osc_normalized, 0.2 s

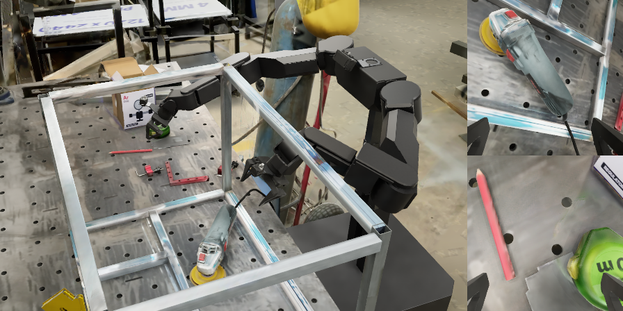R 681 -367 71, 46 -31 -83, -54 -84 2, 99. L 529 293 217, 60 -15 -78, 28 -88 39, 89. Camera 996 1425 1175, -28 -78 -56, -94 34 0

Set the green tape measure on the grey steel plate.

[-0.068, -0.103, -0.008, -0.017, -0.023, -0.219, -1.00, 0.000, 0.000, 0.000, 0.000, 0.000, 0.000, -0.80]
